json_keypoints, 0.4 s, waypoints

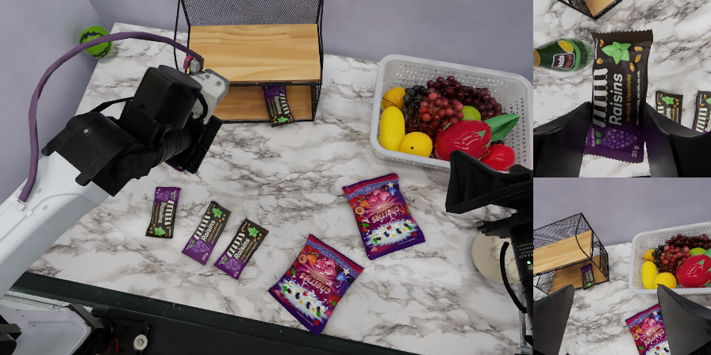R 331 -267 394, 99 12 -8, 9 -95 -30, 86. L 369 169 217, 60 -2 -80, -31 -93 -21, 52. Camera 134 -29 779, 32 7 -94, 18 -98 -1
{"right": {"points": [212.1, -280.7, 403.5, 326.3, -216.6, 409.9, 335.6, -317.2, 378.7]}, "left": {"points": [297.1, 171.5, 312.3, 358.3, 135.5, 209.1, 380.6, 202.2, 224.1]}}

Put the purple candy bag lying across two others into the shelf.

{"right": {"points": [212.1, -280.7, 403.7, 326.3, -216.6, 410.2, 335.6, -317.2, 378.9]}, "left": {"points": [394.8, 167.7, 322.2, 466.9, 164.3, 224.3, 471.5, 202.9, 234.6]}}
